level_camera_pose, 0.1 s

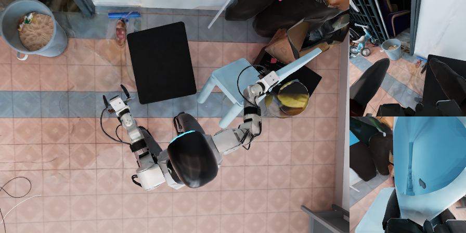R 567 1065 120, 82 40 40, 53 -28 -80, 28. L -175 1083 50, -46 39 80, 87 2 49, 82. Camera 1801, 9 99 -5, 100 -9 0
R642766280582540540553472420028 L456771262454539580587502549082

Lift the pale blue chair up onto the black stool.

R647749288587526543549477416018
